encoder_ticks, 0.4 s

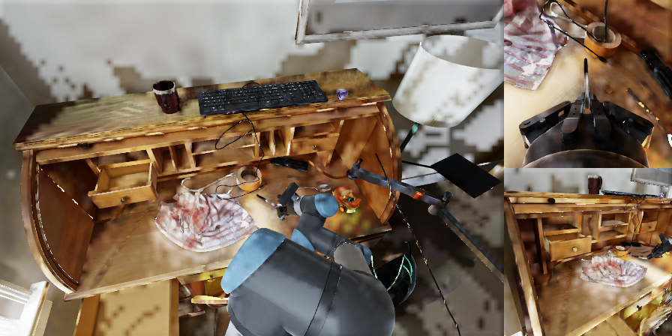R joints -222 -52 101 -155 -54 -81, 682 -243 211, 56 29 -78, 63 -75 17, 9. Camera 177 -14 1054, 66 -14 -74, -22 -98 -1
-482,1460,3198,289,1436,1129,9

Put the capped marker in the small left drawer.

-487,1450,3214,269,1434,1144,0
